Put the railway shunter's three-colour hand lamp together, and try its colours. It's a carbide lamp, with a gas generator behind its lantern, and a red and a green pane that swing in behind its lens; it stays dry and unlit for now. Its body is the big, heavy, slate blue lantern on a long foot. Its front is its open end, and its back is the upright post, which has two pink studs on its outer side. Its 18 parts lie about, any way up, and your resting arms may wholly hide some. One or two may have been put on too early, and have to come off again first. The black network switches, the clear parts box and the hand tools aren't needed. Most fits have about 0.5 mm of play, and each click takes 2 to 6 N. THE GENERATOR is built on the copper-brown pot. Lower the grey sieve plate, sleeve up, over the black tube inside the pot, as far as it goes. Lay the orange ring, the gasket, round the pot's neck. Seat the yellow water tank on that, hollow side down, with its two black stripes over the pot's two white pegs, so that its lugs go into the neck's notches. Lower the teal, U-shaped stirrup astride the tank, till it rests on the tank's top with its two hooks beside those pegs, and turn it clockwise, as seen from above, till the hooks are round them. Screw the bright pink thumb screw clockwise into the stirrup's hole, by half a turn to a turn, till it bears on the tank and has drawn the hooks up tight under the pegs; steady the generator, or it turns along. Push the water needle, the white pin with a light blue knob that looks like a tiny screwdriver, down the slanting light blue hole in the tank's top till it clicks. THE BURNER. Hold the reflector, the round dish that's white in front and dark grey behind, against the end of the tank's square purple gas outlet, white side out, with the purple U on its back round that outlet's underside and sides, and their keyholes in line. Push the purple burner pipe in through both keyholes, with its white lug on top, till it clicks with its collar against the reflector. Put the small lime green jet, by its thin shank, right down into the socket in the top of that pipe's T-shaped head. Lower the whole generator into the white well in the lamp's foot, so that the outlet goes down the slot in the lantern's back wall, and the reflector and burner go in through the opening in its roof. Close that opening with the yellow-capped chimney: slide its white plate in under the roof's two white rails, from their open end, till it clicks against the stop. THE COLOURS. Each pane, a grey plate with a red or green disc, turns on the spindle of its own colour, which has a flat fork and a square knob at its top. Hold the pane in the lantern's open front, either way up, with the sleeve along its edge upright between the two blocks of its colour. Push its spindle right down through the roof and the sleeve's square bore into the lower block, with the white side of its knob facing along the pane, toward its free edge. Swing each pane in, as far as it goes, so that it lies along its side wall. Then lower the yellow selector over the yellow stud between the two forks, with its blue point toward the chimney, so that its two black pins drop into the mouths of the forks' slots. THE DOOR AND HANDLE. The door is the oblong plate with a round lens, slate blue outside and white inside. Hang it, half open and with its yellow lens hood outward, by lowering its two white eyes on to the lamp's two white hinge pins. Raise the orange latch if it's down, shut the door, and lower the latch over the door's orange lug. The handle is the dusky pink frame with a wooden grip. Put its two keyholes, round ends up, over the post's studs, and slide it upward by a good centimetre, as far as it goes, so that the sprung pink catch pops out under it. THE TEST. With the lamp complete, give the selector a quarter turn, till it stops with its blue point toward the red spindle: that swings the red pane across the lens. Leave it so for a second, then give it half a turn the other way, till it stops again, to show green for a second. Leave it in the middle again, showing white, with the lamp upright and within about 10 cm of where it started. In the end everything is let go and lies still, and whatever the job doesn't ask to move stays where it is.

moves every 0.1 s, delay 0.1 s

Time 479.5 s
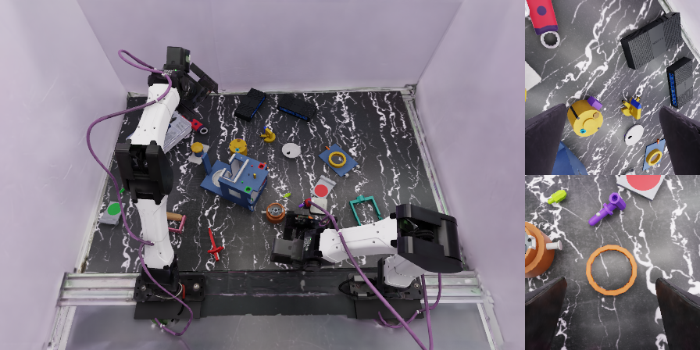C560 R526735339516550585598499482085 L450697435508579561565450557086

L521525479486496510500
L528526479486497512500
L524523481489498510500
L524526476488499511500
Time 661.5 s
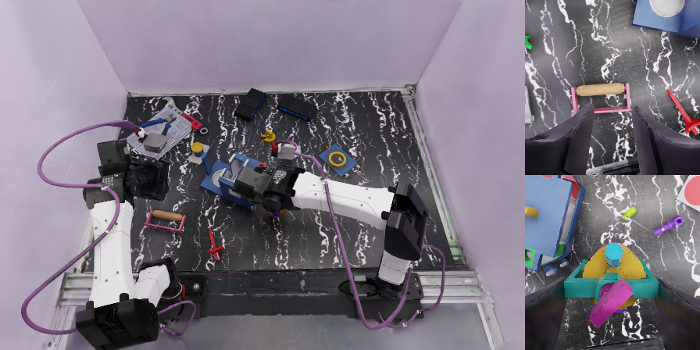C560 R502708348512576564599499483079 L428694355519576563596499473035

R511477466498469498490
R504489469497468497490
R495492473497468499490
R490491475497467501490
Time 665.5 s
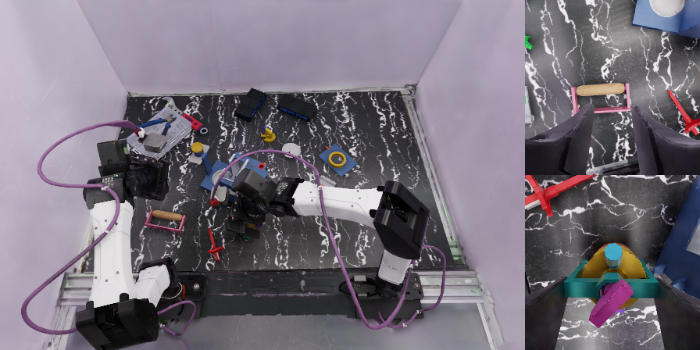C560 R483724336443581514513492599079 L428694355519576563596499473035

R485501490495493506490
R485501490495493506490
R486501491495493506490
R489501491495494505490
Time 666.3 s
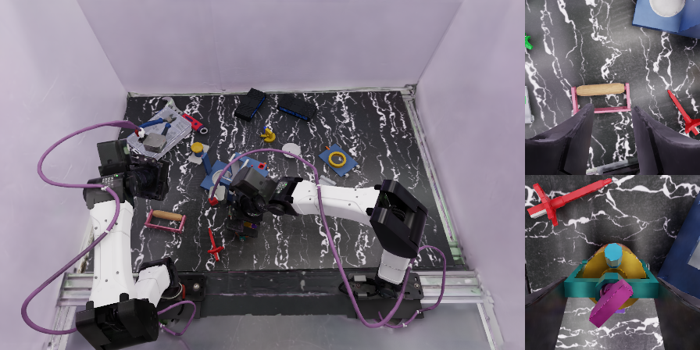C560 R480725336439578510510495599079 L428694355519576563596499473035

R497500494498498501490
R497500494
R497500494
R497500495
R497500495
R497500495
R497500495
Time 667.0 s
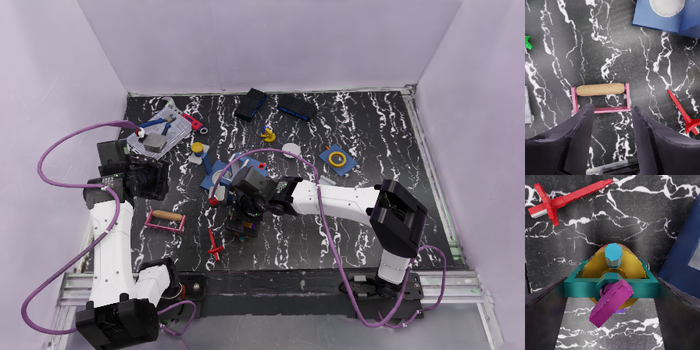C560 R480725336438578510509495599079 L428694355519576563596499473035

R498500496
R499500496
R499500496
R499500497
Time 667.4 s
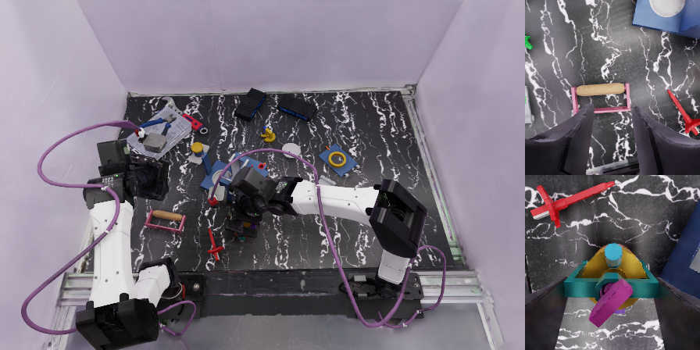C560 R480725335438578509508495600079 L428694355519576563596499473035

R500500497
R501500497
R501500497
R501500498
R501500498
R501500498
R501500498
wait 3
R501500499499501499514
R501500499499501499508
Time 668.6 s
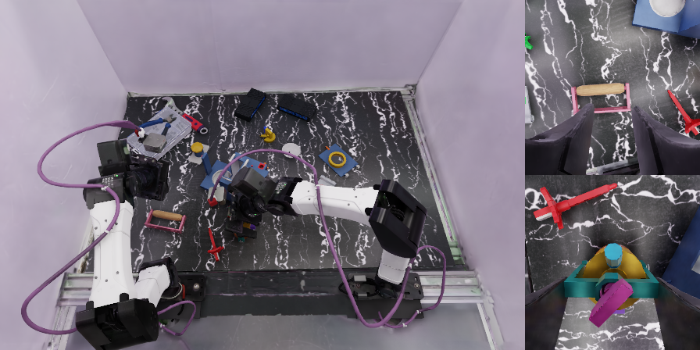C560 R479725335437578508508496600079 L428694355519576563596499473035

R501500500500501499508
R504501504
R507502511502503498500
R508502513503504498500
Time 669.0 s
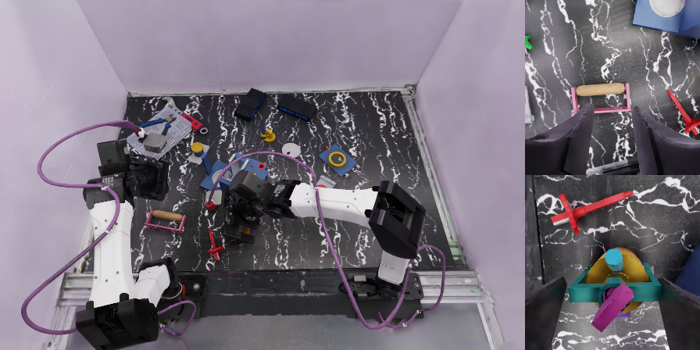C560 R477724331436577504505499600086 L428694355519576563596499473035

R508502513503503498500
R510492513503503498500
R513481512503503498500
R514471510503502498500
R514460508504501499500
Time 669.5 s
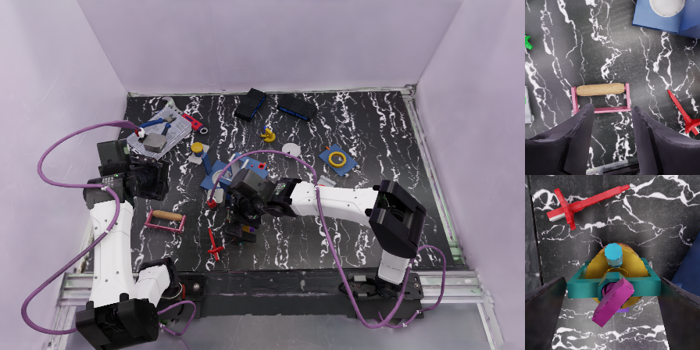C560 R479724332438578504507500600086 L428694355519576563596499473035

R513453507505501501500
R514451506505500502500
R513465506504500501500
R511478506504500500500
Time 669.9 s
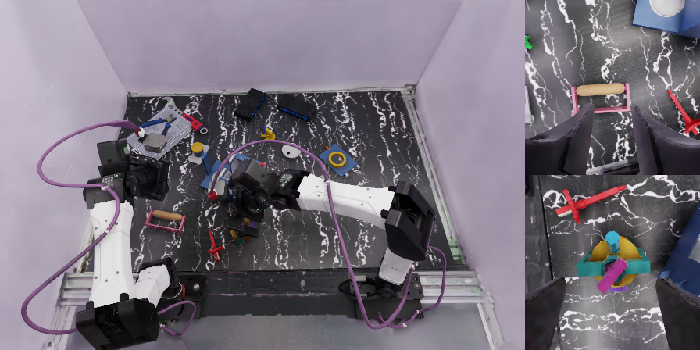C560 R481715332437578505508500600086 L428694355519576563596499473035

R508489505504500499500
R506492505504499500500
R504490506504499501500
R503490506504499501500
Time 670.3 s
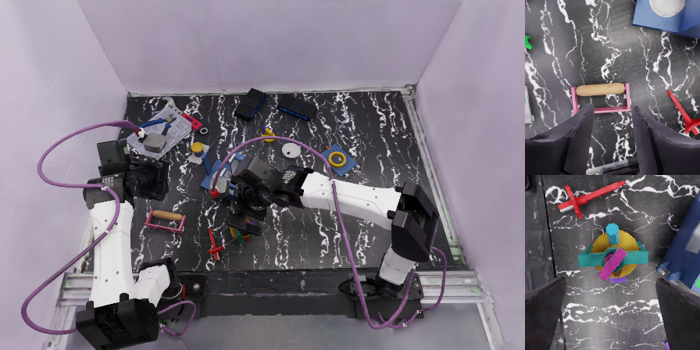C560 R483712332438579505508500600086 L428694355519576563596499473035

R503490506504500501500
R501490505504500502500
R500492504503500502500
R500496503
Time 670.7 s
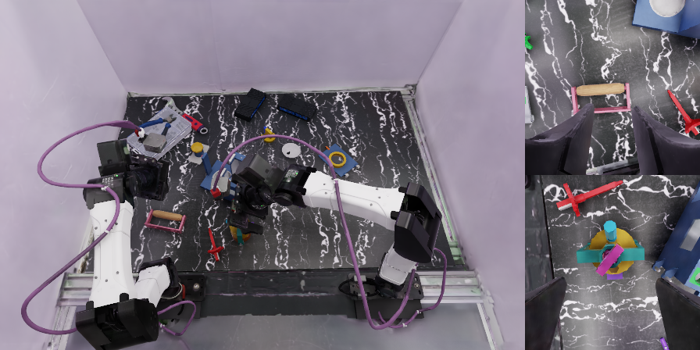C560 R484710333438578506507498600086 L428694355519576563596499473035

R499500503
R499502502
R499502501
R499502501
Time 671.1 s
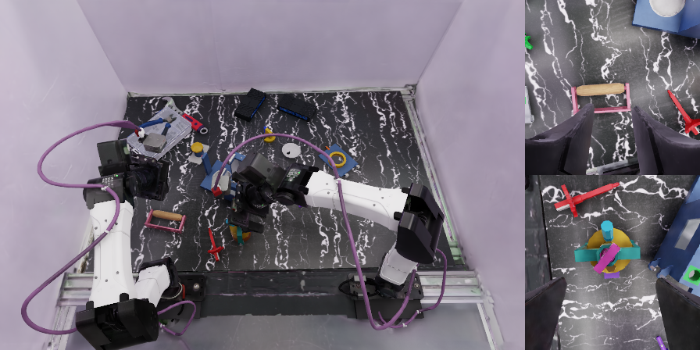C560 R484709334437577507507496600086 L428694355519576563596499473035

R499502501
R499502500
R499502500
R499502500
R499502500
R499502500
R500494505499503499500
R502486511498506498500
R505482523496513497500
R509486532494520494500
R515497536491524491500
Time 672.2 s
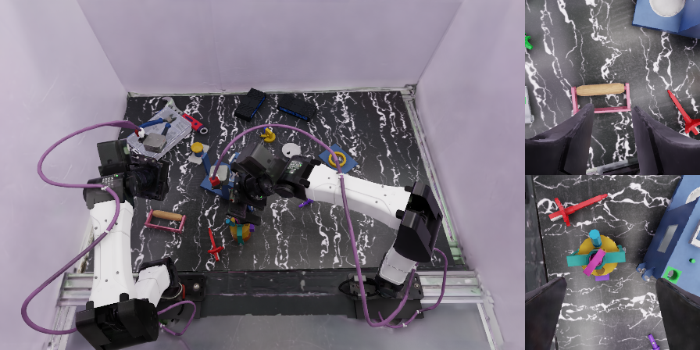C560 R482702339435575512512495599086 L428694355519576563596499473035

R517505536489526489500
R520509534488527489500
R521510533488528490500
R522510533489528491500
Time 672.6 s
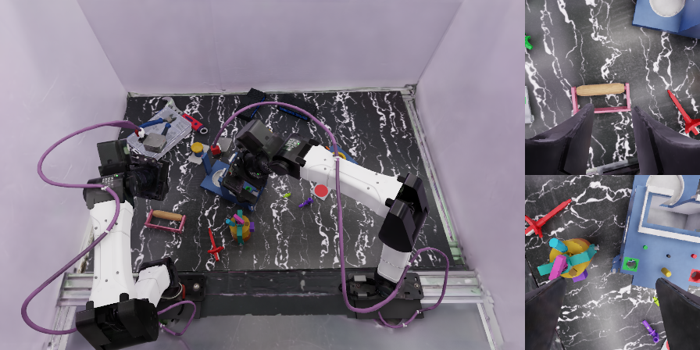C560 R484699352442579521535500594086 L428694355519576563596499473035

R522511533489528492500
R522513533490528493500
R523514533490529493500
R525515533490529493500
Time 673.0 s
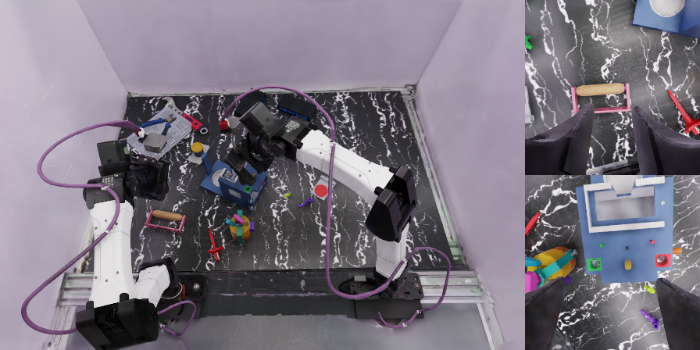C560 R487699363452583530557504582086 L428694355519576563596499473035

R525515534491529493500
R527518534491529494500
R528520533491529494500
R530522532491529494500
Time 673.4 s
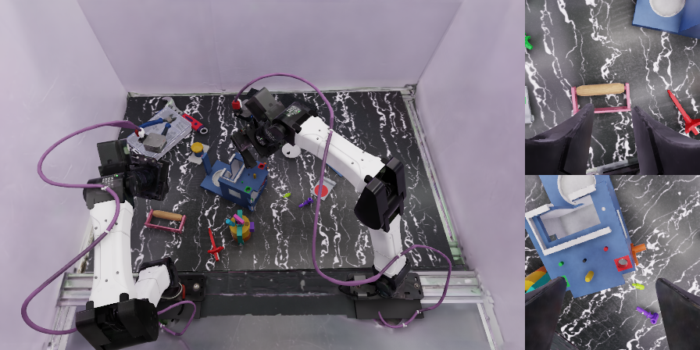C560 R492701376463586536577506564086 L428694355519576563596499473035

R530522532492529495500
R531523531493529495500
R532525530493529495500
R524520519494522495500
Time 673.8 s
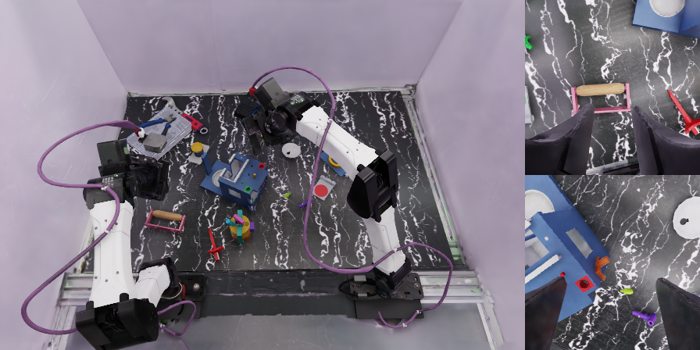C560 R498705386473588540589507545086 L428694355519576563596499473035

R524522519495522496500
R525524519495522496500
R522520516496519496500
R526525520496520496500
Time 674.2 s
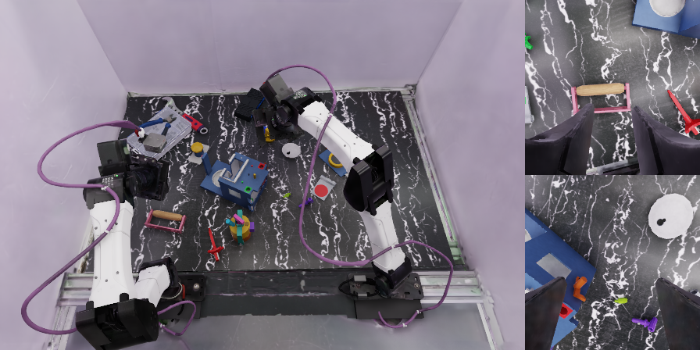C560 R503710395484589542597507523086 L428694355519576563596499473035

R529529521496521496500
R526528518496520496500
R524531518497519497500
R521531517498517497500
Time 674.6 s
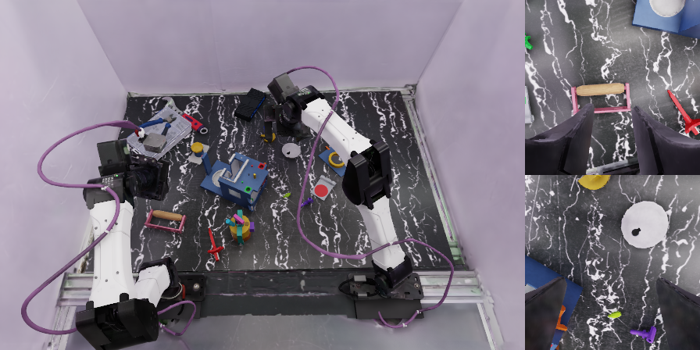C560 R509716401492591541600505508086 L428694355519576563596499473035

R517529514499514498500
R516529511499513497500
R515530507498511497500
R513531503497509496500
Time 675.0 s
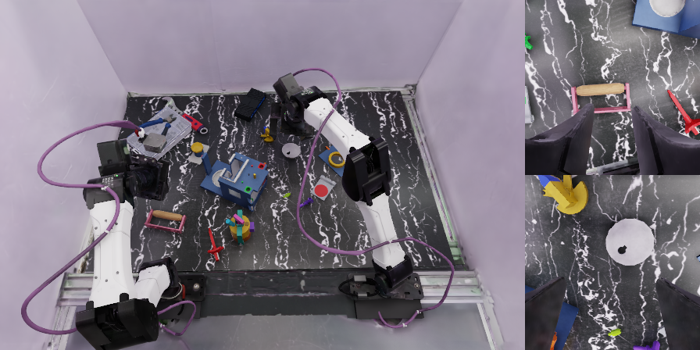C560 R514722408497590543600506495086 L428694355519576563596499473035

R511529500497507497500
R510527498497505496500
R509526497497505497500
R509524497497505497500
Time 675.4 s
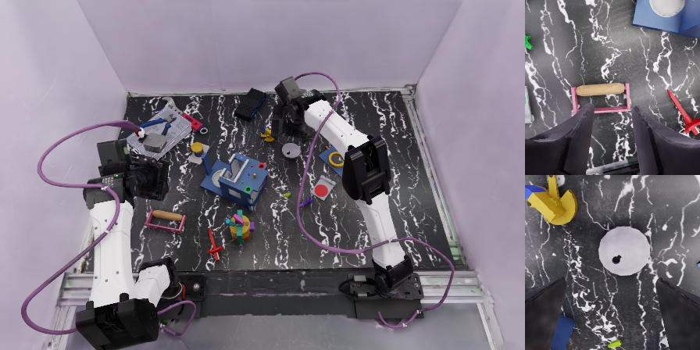C560 R515726409499590543599505491086 L428694355519576563596499473035

R509524497497505497500
R510523497497504496500
R509521496497504496500
R508519495496504496500
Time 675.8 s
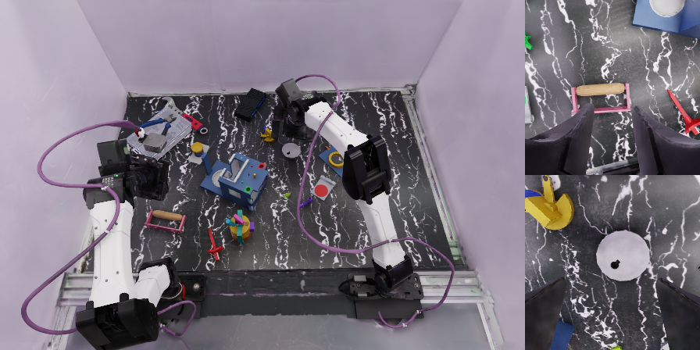C560 R515728410499590543599506490086 L428694355519576563596499473035

R508518494496503496500
R508517494496503496500
R508516494496503496500
R508515494497503497500
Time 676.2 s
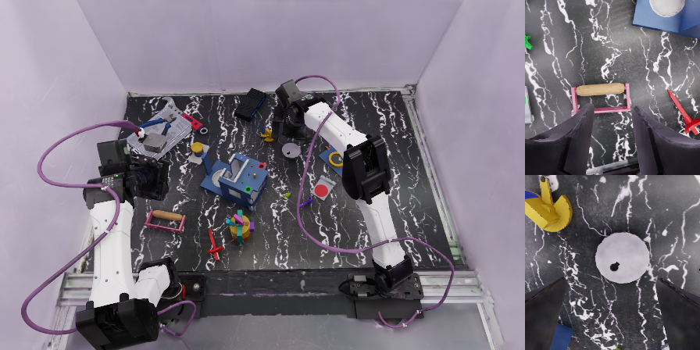C560 R515729410500590543599505490086 L428694355519576563596499473035

R507514494497503497500
R506511495497502497500
R503504499
hold
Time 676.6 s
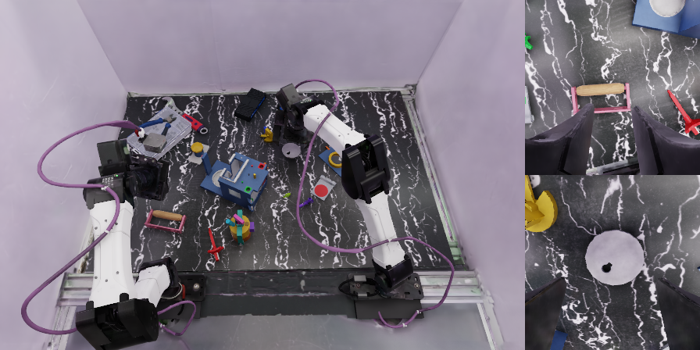C560 R517733409503591540599503488086 L428694355519576563596499473035

R500497500
R500496500
R500496499
R499496500
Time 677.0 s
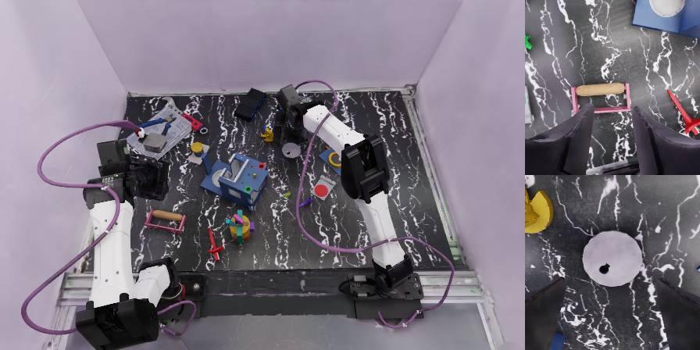C560 R518734409504592540599501487086 L428694355519576563596499473035

R499496501
R499496501
R498496501
R499497501
